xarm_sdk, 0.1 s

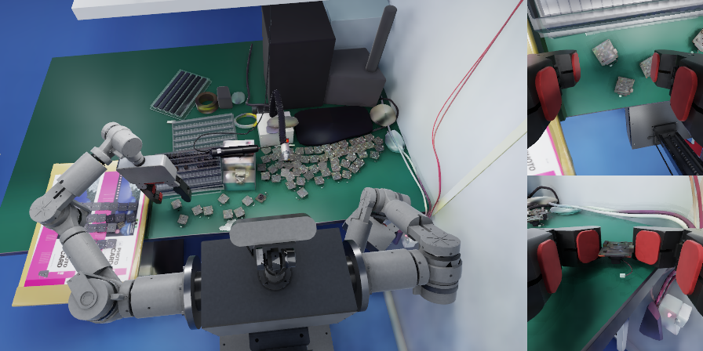R 379 -569 23, 62 -75 -24, -77 -63 -2, 5. L 462 367 93, -1 -14 -99, -16 -98 14, 106. Camera -160 24 1284, 50 -3 -87, -10 -99 -2
right.set_servo_cartesian([378.5, -569.1, 23.1, -176.0, -76.0, -54.6])
right.set_gripper_position(43)
left.set_servo_cartesian([461.6, 367.0, 93.1, 172.1, -0.9, -9.0])
left.set_gripper_position(850)

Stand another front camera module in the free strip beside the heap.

right.set_servo_cartesian([378.0, -569.1, 20.1, -176.7, -75.9, -53.8])
right.set_gripper_position(0)
left.set_servo_cartesian([460.0, 367.8, 90.2, 172.0, -0.4, -8.8])
